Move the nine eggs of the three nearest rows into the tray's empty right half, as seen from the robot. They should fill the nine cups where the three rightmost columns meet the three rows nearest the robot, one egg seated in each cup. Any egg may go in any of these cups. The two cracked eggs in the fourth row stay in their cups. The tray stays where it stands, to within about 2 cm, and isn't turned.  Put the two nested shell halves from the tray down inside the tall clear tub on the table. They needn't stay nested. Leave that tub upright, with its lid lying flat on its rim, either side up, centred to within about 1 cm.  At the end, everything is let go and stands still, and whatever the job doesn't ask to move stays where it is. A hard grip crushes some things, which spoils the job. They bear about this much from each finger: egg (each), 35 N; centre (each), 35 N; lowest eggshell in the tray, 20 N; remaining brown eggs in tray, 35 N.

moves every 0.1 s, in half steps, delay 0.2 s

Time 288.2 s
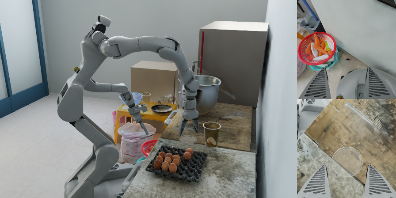C519 R566713676500600500592500540118e525571627 L494757778540591508529496404119e386646762 E500530

R498526506
R498526506
R499526504
R499520504
R500512506
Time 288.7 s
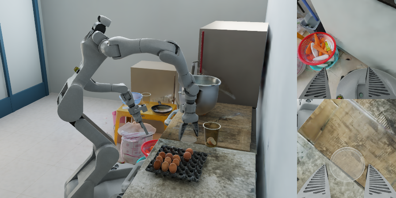C519 R566719676500600500592500540118e525576629 L494757778540591508529496404119e386646762 E500530

R500504506
R500502506
R501500504500500500495
R501500504500500500495
R501500504500500500494
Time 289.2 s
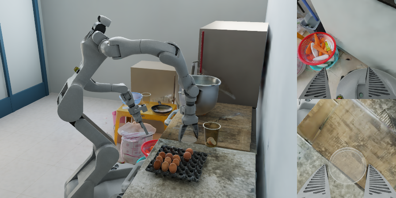C519 R565721676500600500592500540117e525577629 L494757778540591508529496404119e386646762 E500530

R501500504500500500494
R501500502500500500494
R499500502500500500494
R499500502500500500494
R500500500500500500494
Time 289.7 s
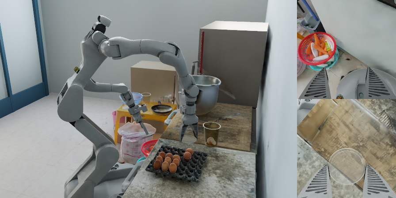C519 R566721677500600500591500541106e525577630 L494757778540591508529496404119e386646762 E500530

R498500499500500500495
R498500499500500500495
R500500500500500500507
hold
hold
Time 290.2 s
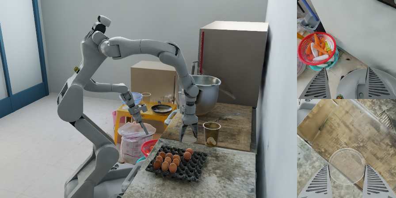C519 R565721677500600500591500541105e525577630 L494757778540591508529496404119e386646762 E500530

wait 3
R500490500
R500480500
R503446497
R504418495
R507402498
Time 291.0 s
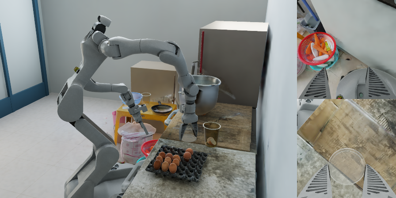C519 R565718677500600500591500541105e525575629 L494757778540591508529496404119e386646762 E500530

R507400498
R507402498
R507402498
R507402498
R507402498
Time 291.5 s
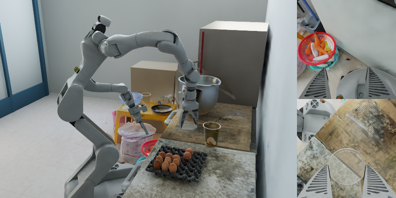C519 R565698677500600500591500541105e523562624 L494757778540591508529496404119e386646762 E500530

R507440498
R505478497
R499498496
R497500495
R499500496
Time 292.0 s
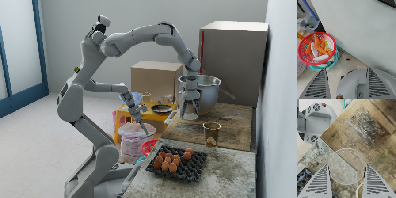C519 R566681677500600500591499541105e520552621 L494757778540591508529496404119e386646762 E500530

R499500496
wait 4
R507502498e502502501
R523502493500506500500e505508504
R542506486499510502500e510516509
R560508483501512502500e514526515
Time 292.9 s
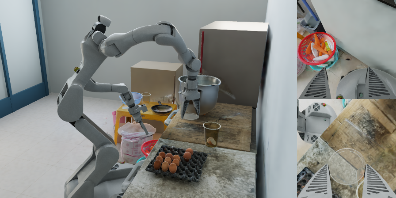C519 R567681676500600500592500539105e520552621 L494757778540591508529496404119e386646762 E500530

R572510478502514501500e516530517
R576510471500516500500e515536519
R575508469500516500500e516538522
R569510465500514500500e514540521
R561508466502512501500e512538521
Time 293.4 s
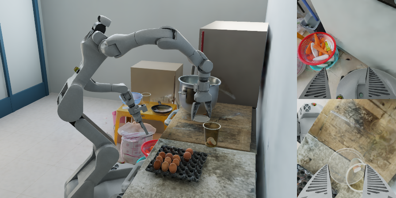C519 R585681668500600499597500526105e523558624 L494757778540591508529496404119e386646762 E500530

R549506471502512501500e509534517
R536506480500508500500e508528515
R519506491e505518510
R506506500e503510505
R500504506
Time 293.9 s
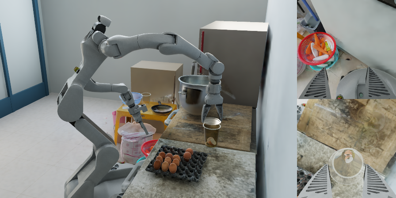C519 R598681659500600500599500515105e525566628 L494757778540591508529496404119e386646762 E500530

R500502508
R500502506
R500502506
R500502506
R499502504
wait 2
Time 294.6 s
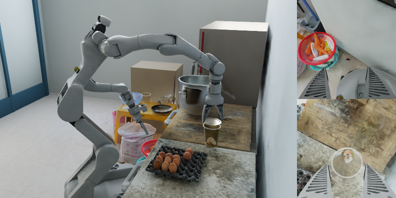C519 R598682660500600500599500516105e525567629 L494757778540591508529496404119e386646762 E500530

R499510504
R498518506
R499520502
R502520501
R502516501
R499510502
R501506502
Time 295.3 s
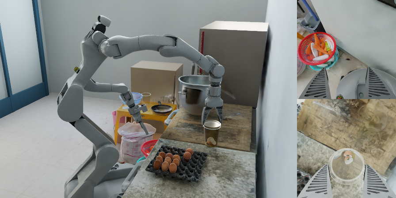C519 R598686660500600499599500516105e526569629 L494757778540591508529496404119e386646762 E500530

R501504502
R501502502502502501515
R501500502502502501515
R500500500500502500510
hold
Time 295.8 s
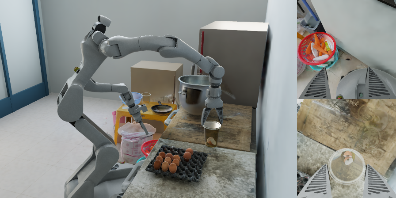C519 R598687660500600500599500516114e526570630 L494757778540591508529496404119e386646762 E500530

hold
hold
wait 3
R500490500
R500480500
R501450498
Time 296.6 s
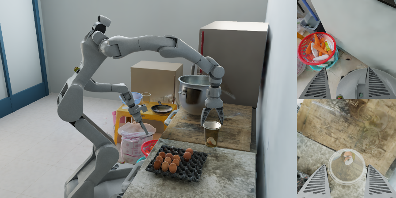C519 R598687661500600500599500515118e526569629 L494757778540591508529496404119e386646762 E500530

R500424494
R504406495
R504400493
R506438494
R506478494e496480499
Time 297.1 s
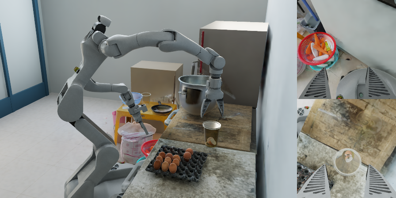C519 R598671661499600500599501515118e525561628 L494757778540591508529496404119e386646762 E500530

R500498492e499488502
R504496501
hold
hold
hold
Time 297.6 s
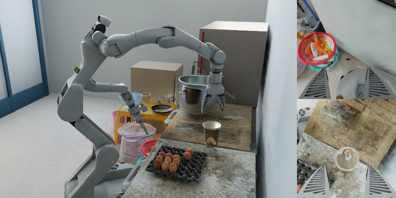C519 R598666660500600500599500515118e524557628 L494757778540591508529496404119e386646762 E500530

hold
hold
hold
hold
hold
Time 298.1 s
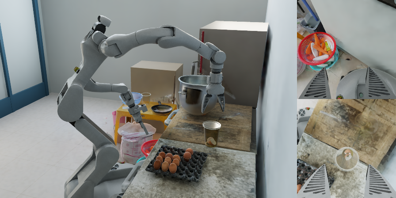C519 R598666660500600500599500515118e524557628 L494757778540591508529496404119e386646762 E500530

hold
hold
hold
hold
hold
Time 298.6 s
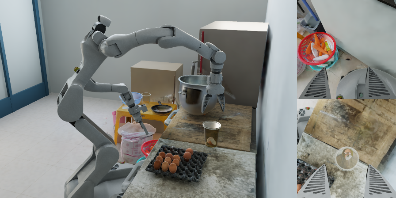C519 R598666660500600500599500515118e524557628 L494757778540591508529496404119e386646762 E500530

done
